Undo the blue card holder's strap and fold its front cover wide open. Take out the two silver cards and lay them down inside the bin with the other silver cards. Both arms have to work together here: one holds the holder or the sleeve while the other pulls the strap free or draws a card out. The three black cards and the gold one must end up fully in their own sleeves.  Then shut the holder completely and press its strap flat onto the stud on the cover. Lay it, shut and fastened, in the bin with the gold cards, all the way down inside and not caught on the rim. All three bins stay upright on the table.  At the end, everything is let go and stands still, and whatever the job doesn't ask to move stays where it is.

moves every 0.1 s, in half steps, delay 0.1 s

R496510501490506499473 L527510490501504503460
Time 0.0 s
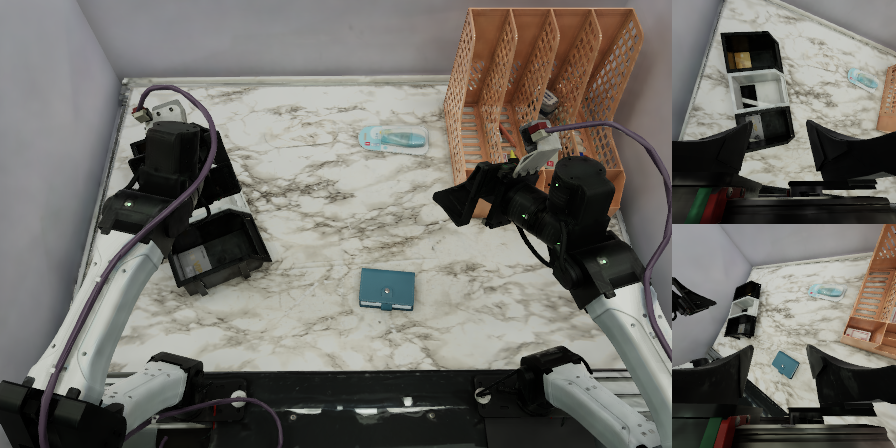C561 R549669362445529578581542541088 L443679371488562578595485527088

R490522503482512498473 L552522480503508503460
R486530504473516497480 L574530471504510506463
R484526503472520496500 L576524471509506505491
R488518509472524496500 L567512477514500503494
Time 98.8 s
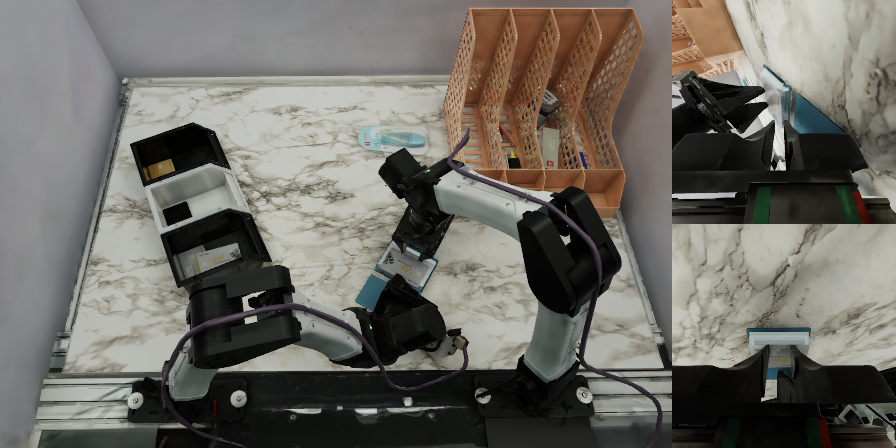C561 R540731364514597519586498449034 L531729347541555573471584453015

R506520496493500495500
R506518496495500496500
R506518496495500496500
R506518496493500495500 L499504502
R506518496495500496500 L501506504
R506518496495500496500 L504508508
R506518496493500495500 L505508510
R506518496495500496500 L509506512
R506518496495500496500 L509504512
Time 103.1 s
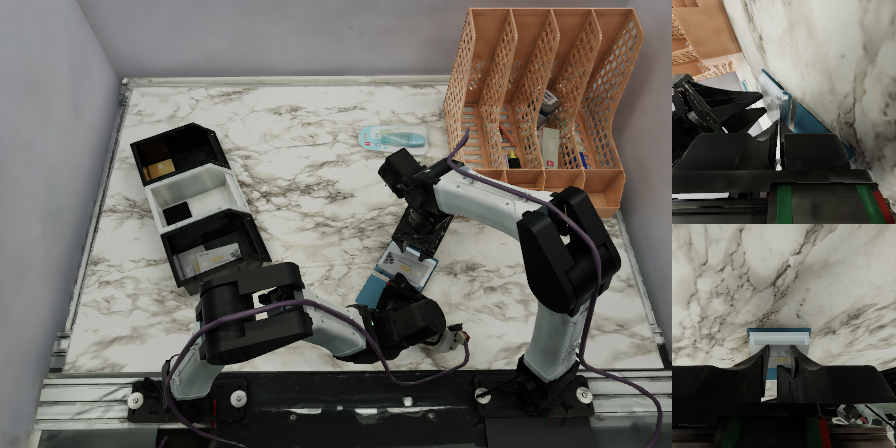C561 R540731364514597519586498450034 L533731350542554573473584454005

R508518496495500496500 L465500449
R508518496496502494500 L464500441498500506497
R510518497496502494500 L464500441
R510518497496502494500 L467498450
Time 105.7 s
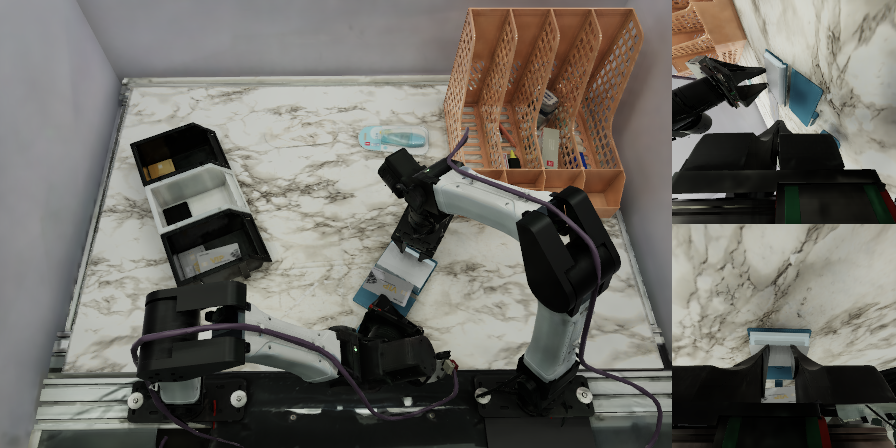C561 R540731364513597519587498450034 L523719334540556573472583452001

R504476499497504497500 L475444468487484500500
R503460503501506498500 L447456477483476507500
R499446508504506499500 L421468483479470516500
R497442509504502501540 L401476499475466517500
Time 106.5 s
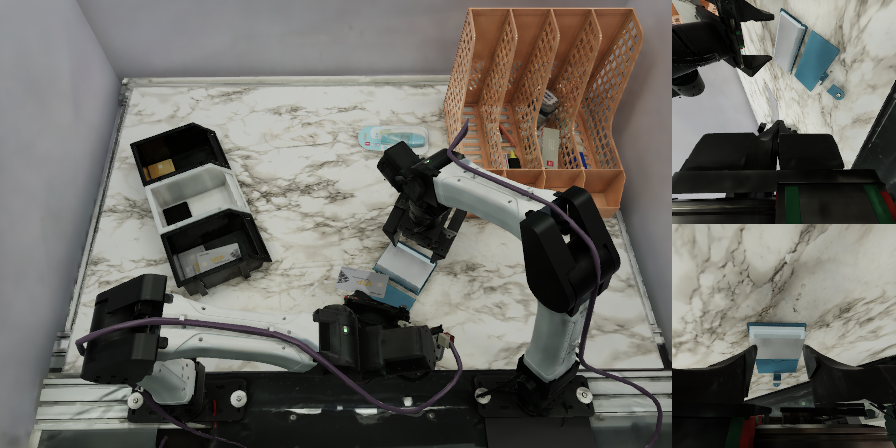C561 R541726363516597516587494451078 L510701331526566571489575435001

R496440511506476513500 L396522536473474512500
R494444511506482513500 L419528520476482513500
R492446510504476514500 L417534518476482515500
R494448511503472516500 L415538519473482516500
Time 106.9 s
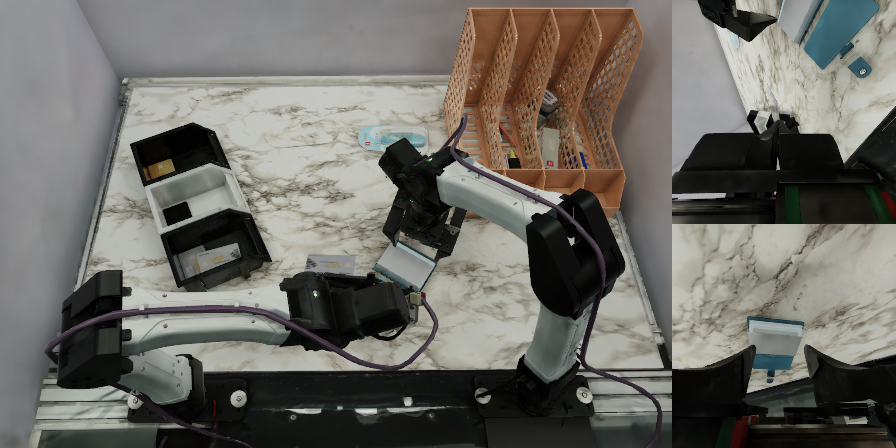C561 R541724363513598517592495460080 L498698337517571568499569428001

R497448509503468516500 L401536529471478515500
R497448509503474516500 L419532520476484513500
R494448511505474517500 L423530515475488512500
R492450510505472517500 L421532515472488513500
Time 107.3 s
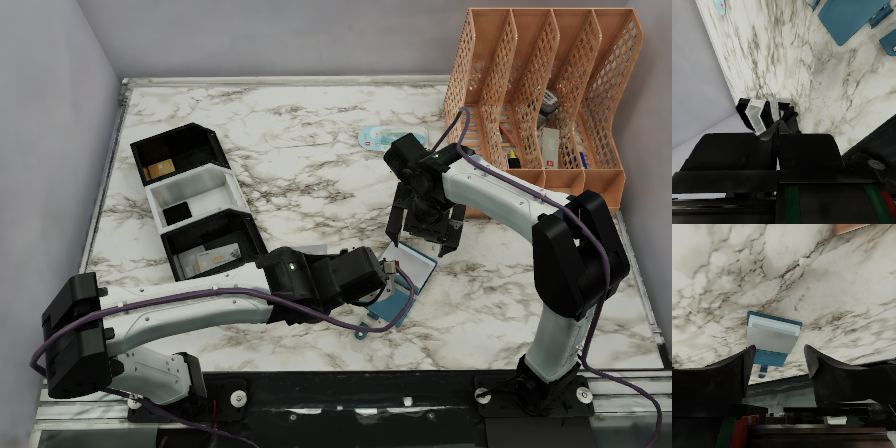C561 R542722363509598516596496472080 L487698343509576564509564423001

R492450510503470516500 L407534523469484515500
R492452512505476517500 L423532515474488514500
R492450512505476517500 L426530512473492512500
R492450510505474517500 L426532512471492511500
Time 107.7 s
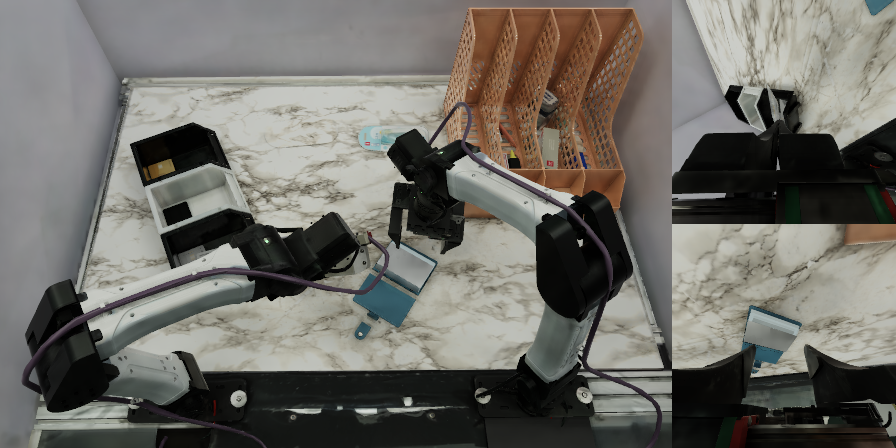C561 R542721363504599515599498485080 L476698348501581559518558421001

R492450512504472518500 L412530522469486510500
R492450512505478517500 L431528514473492510500
R492452512507486515500 L437524512472494507500
R492456510506492513500 L440520515471494505500
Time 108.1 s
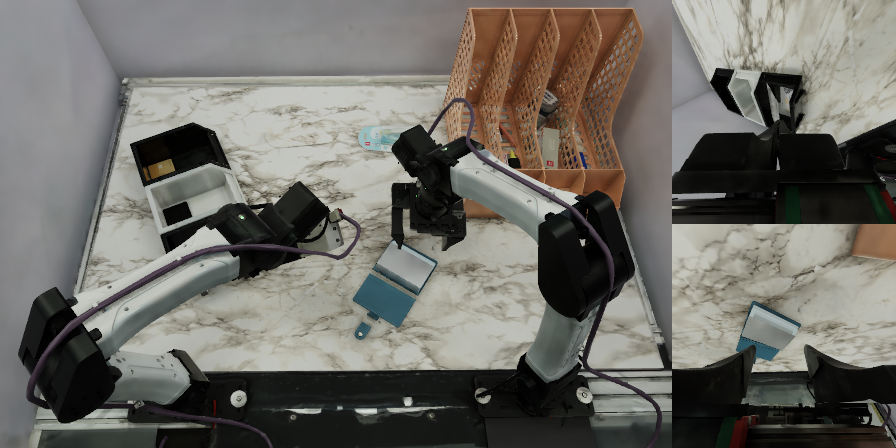C561 R542720363500599514600501496080 L464699353493585552525552418001

R490458509506496513500 L431516522469488504500
R490458509506498513500 L444512521473492503500
R490458509508500513500 L459516515474496501500
R492462510507500511500 L467522510474500501500
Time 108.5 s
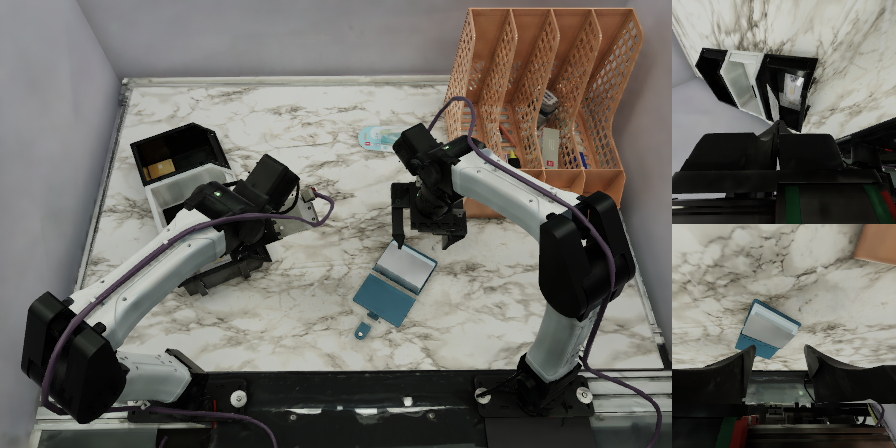C561 R542719363498599514600503499080 L454698357488588545534546418000

R495474507506500508500 L467520510476498502500
R497490503 L471520511478498501500
R501506498 L478520507478500501500
R501508496 L482520504481502500500
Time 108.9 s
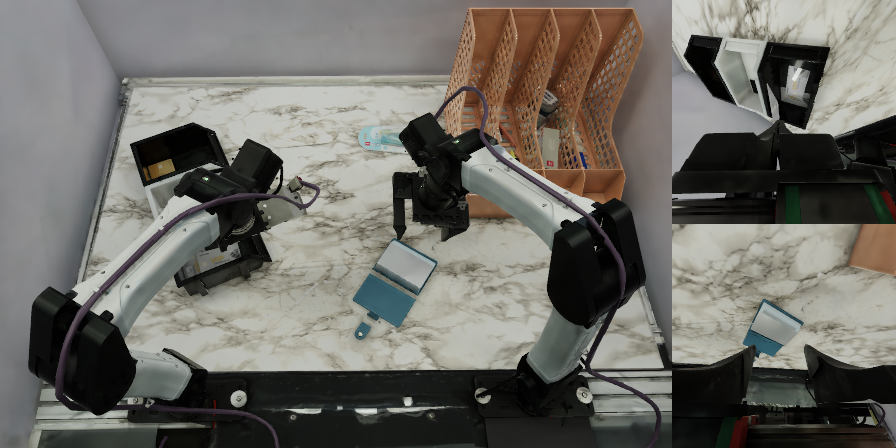C561 R541713365493598518600507499080 L448699359486590540537543417000

R501508496 L484518503481502500500
R503508499 L487518502481502500500
R503508499 L488518504483502500500
R503508499 L488520504483502500500
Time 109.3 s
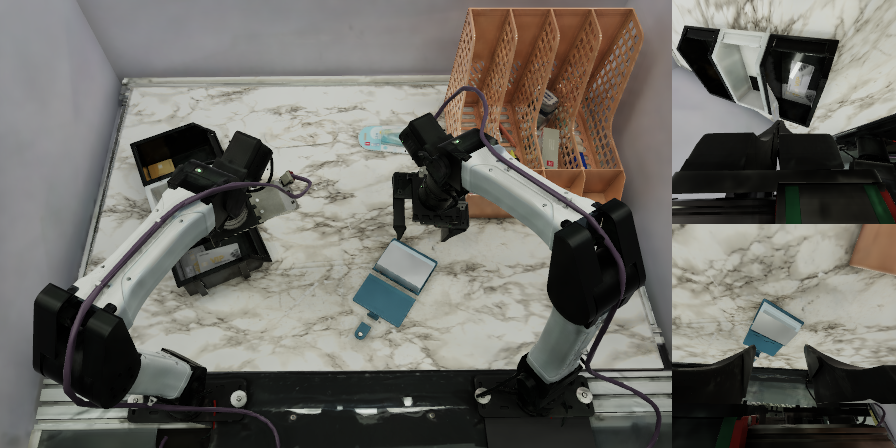C561 R541713365493598518600508499080 L445698361484592537539540417000

R503508499 L492520499484502498500
R501508498 L496520499484504498500
R501508498 L501518496486504497500
R501508498 L503520497486506497500
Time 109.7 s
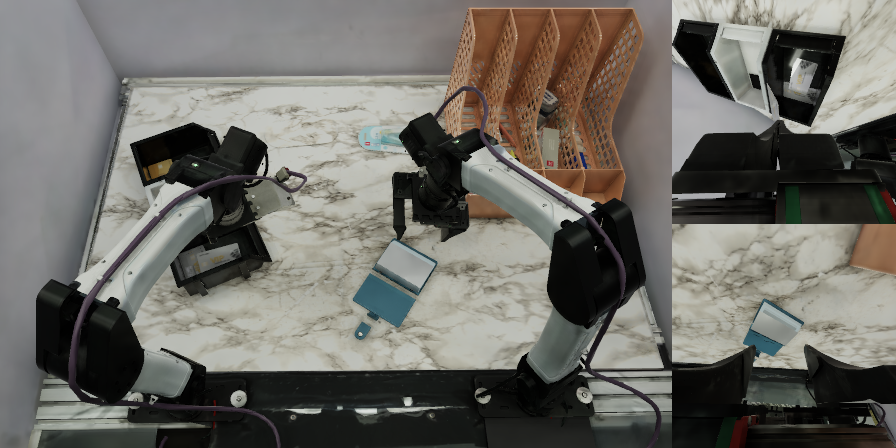C561 R541713365493598518600508499080 L443698362484592536540539417000

R501508498 L502520494485504499500
R501508498 L502520494485504499500
R501508498 L501518496487504500500
R501506498 L501510496492502499500
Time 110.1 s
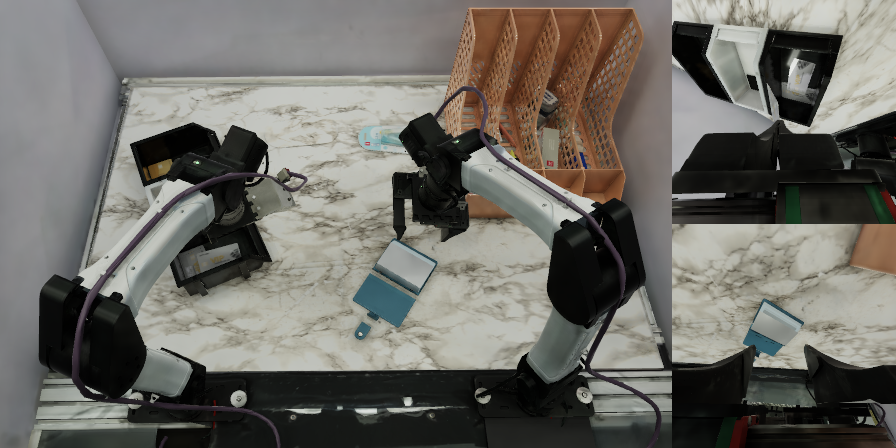C561 R541714365493598518600507499080 L443700362484593532540536415000

R501504498
hold
hold
hold
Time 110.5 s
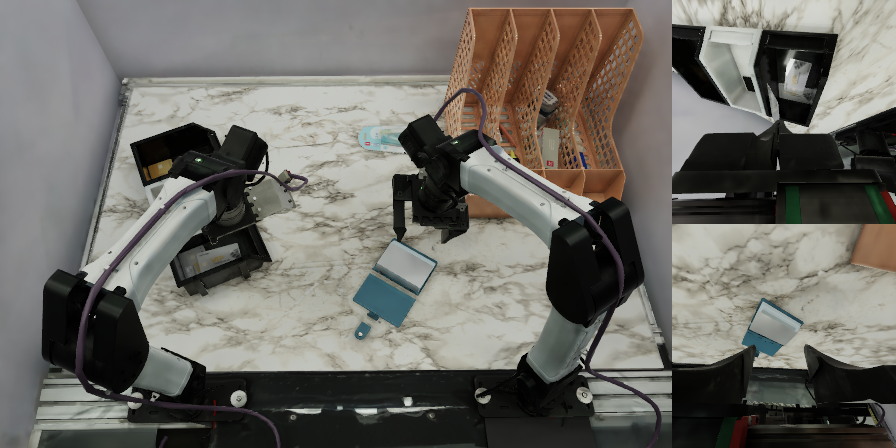C561 R541714364493598517600507499080 L444701361485594530539533414000

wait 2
R499498502499490502500 L498530499
R500498500499478504500 L496558499
R498498499498468506500 L496586499
R498498499499462508500 L495604496
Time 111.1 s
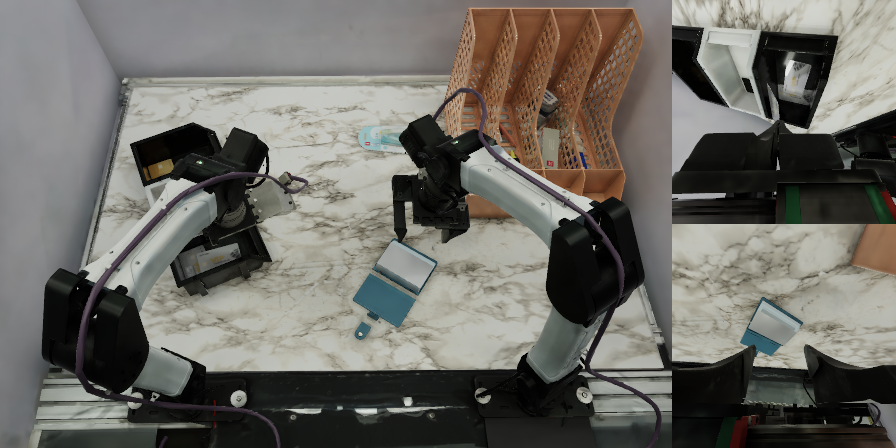C561 R541715364492598516600507503080 L443704361485594529539533414000

R498498499499460508500 L499594504
R498498499499458508500 L501586509507500498500
R498500499497458508500 L502572511507500498500
R496500499497456509500 L502566511507500498500
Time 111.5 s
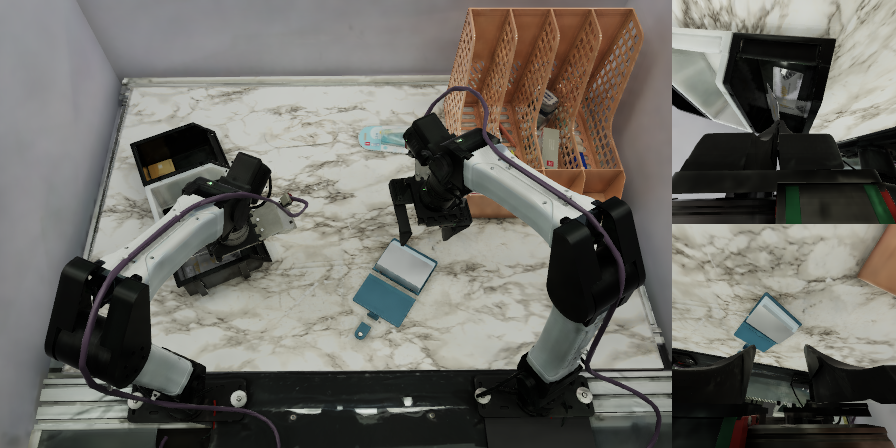C561 R542714364487598513597511520080 L443717360484595528539532413000

R496500499497456509500 L501546509507500498514
R496494499499456510500 L500532506504500499514
R494490498498452512500 L499518504504500499512
R495490496498448512500 L497514501
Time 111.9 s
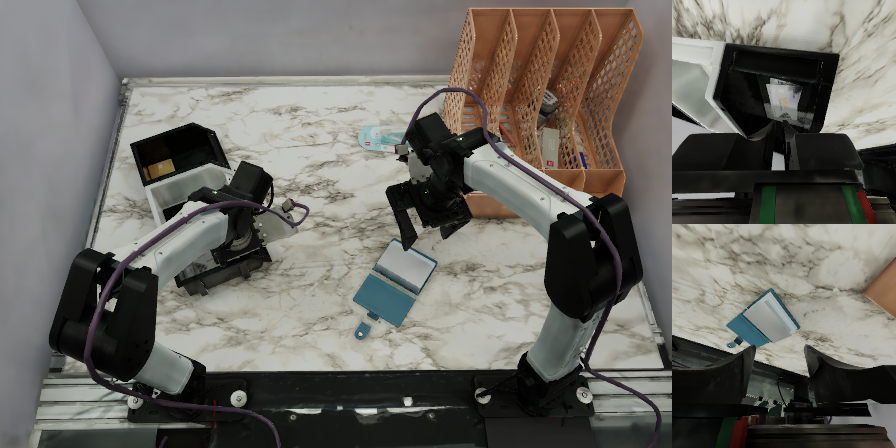C561 R542716363482598508591514538080 L443722361485594530539533414013

R495490496496450511500 L495484496
R494488500498454512500 L494456494
R491484501498456512500 L494428492
R492484499497458514500 L508402494504504499486
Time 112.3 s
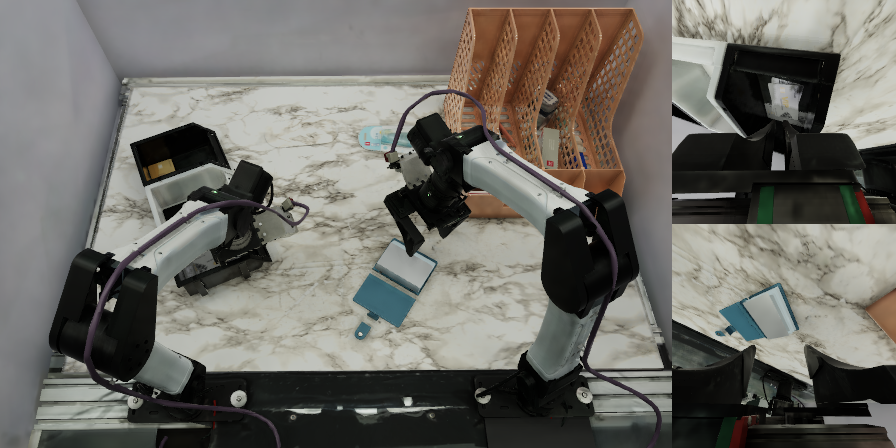C561 R543717362477597501581518556080 L443721361485594529539533414014

R492486499497456514500 L519390490509508499486
R492486497498466512500 L516422480504508501492
R492488497499470510500 L538456465506514502500
R490488499499472510500 L556482456509520503500
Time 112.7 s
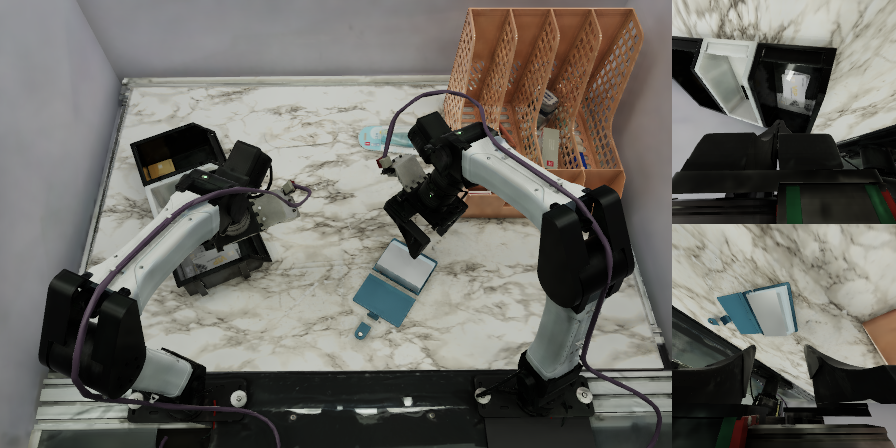C561 R543717362474596496569522569080 L446707362488593534537536415000

R489488500499476510500 L561492458512522502500
R489490500497478509500 L565500455516520502500
R490490499497480508500 L563506461521518501500
R490488499497482508500 L563510465523516500500
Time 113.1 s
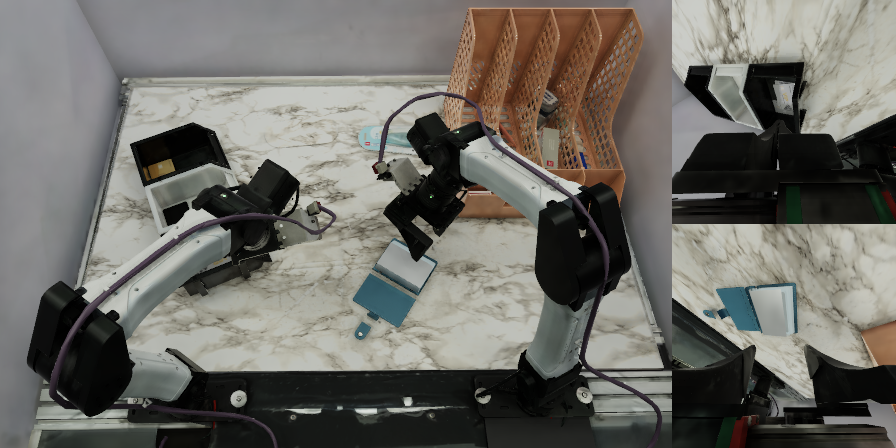C561 R543718362472596492561524576080 L456706356493592539523540411000

R490490499497484508500 L573510466526518499500
R488490498499486508500 L574506471529516495500
R487490500499488508500 L573504475530516494500
R486494497497490508500 L573504475530516494500
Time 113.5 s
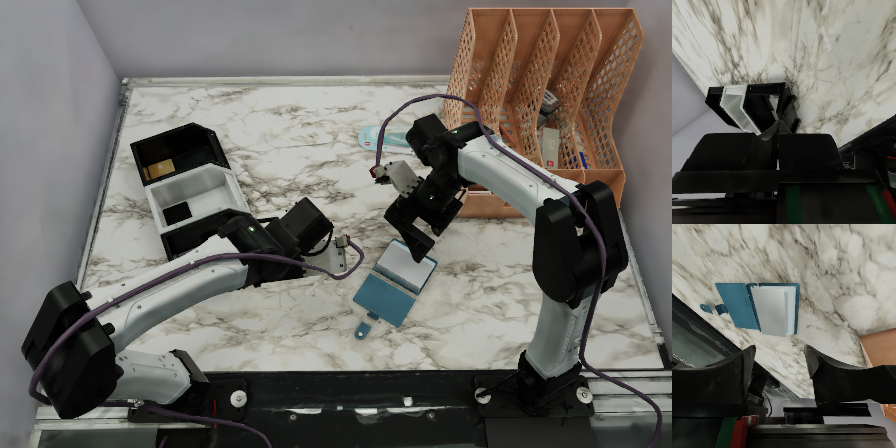C561 R543718361472595490556525579080 L469708349498588547509547412000

R486498497497492508500 L574502475530516492500
R484500497498494506500 L572502476529514491500
R482506496498496506500 L574506475528516493500
R481512493498496506500 L574512475527516495500
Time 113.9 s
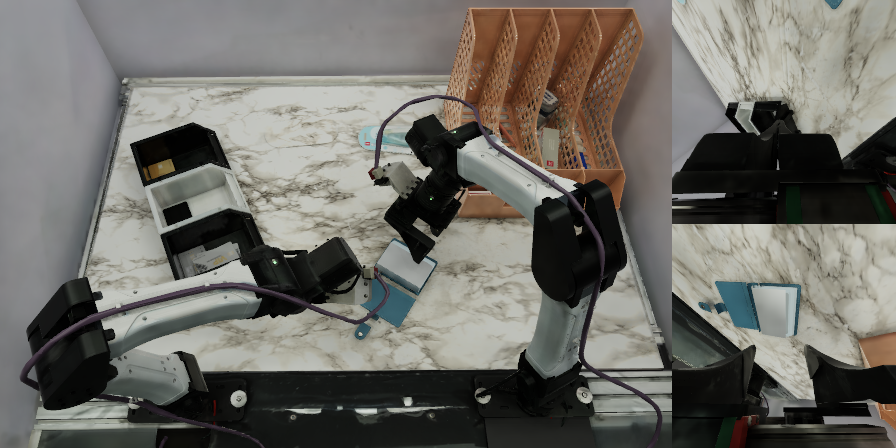C561 R542719361472595489554525580080 L481708344508582556498556417000

R482518491498498506500 L572512476527516495500
R481524487496498505500 L577512474527518495500
R477526486496498505500 L579508475528518493500
R474524489498498506500 L576506476528518493500
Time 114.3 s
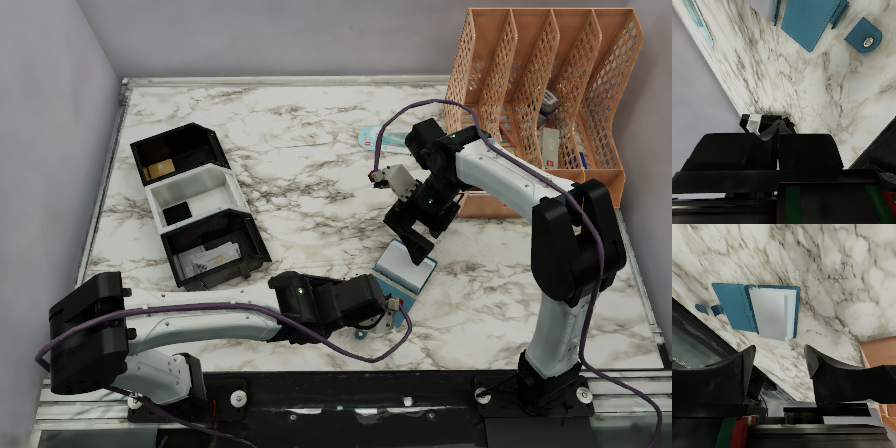C561 R542721361471595489553525581080 L493711339516577562487564424000

R476516489498498506500 L580506473529520491500
R479508493498500506500 L583502474529520489500
R483500494496500505500 L581500475529520491500
R486500493496500505500 L583502474529522491500
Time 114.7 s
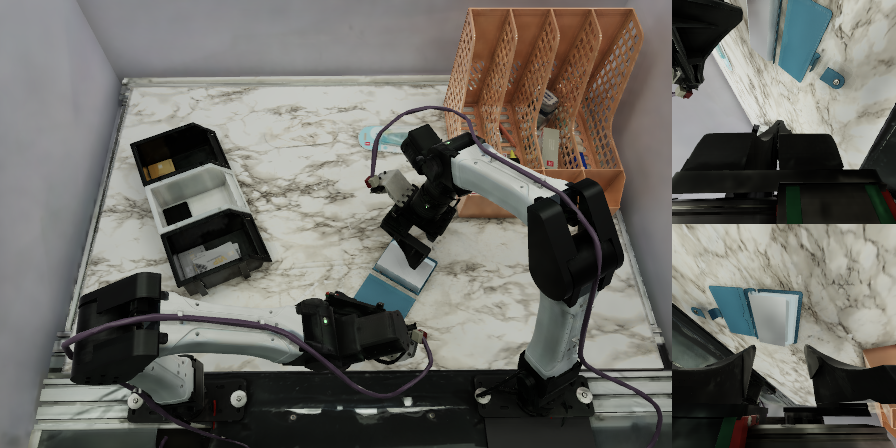C561 R541724361471595490553525581080 L504713333525571566479571433000

R486500491494500504500 L588498474529524491500
R486498491496500505500 L583492476527522488500
R486498491 L583500480525522488500
R489498494 L583508482525520488500
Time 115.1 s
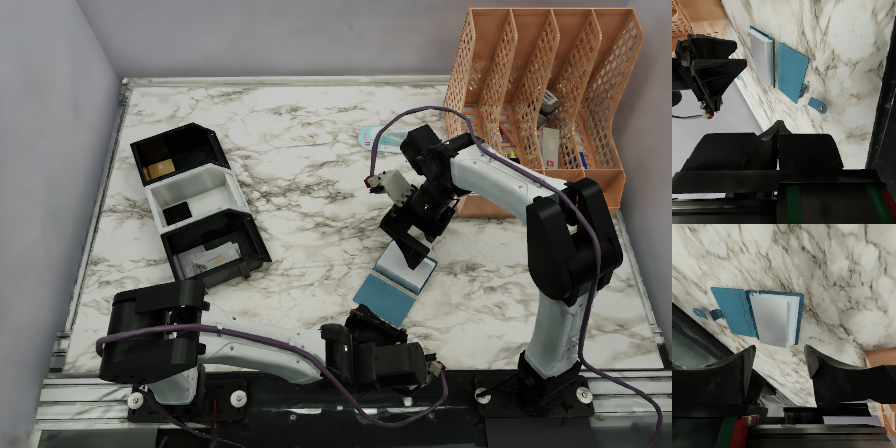C561 R541724361470595489553526581080 L514716329533565568471576441000

R493498495 L565502491521514488500
L550514496517508489500
L537516502513504488500
L530522504511502487500
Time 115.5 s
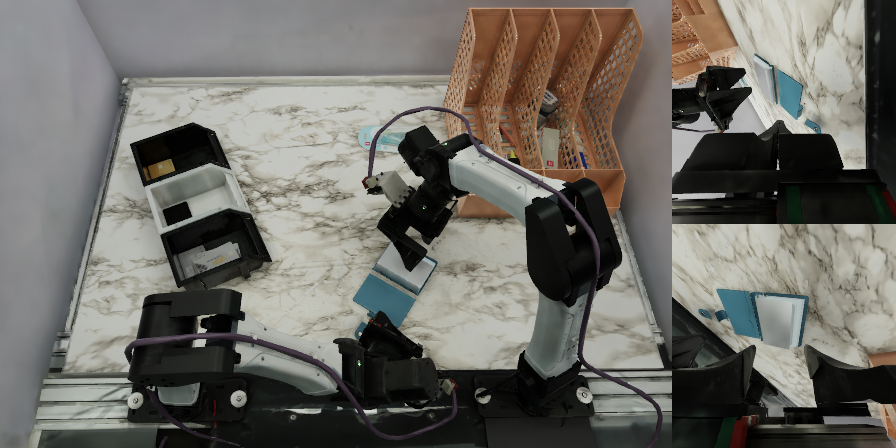C561 R539724360469594488552527581080 L523721327540560569466580450000

L521528505510502491500
L511526506507500492500
L504522506507498492500
L502518507507498492500
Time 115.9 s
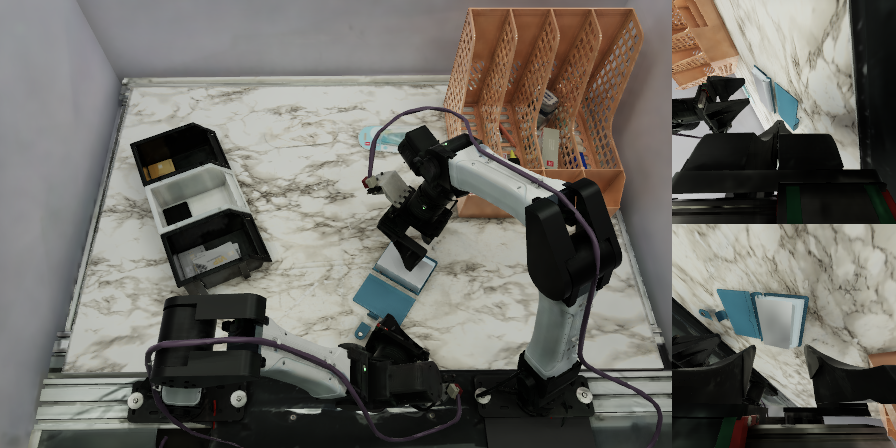C561 R539724360469594488552527581080 L527726327543558569467581452000

L499516508506498494500
L497516508506496496500
L497516509506496496500
L497516509504496495500
